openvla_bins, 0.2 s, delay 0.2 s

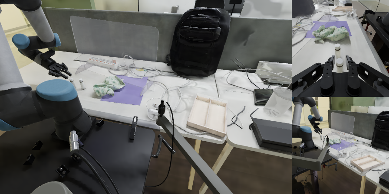R -521 -145 961, 81 55 19, -24 61 -76, 29. Camera 596, 0 -78 -63

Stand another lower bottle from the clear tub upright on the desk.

171 138 110 137 119 149 88
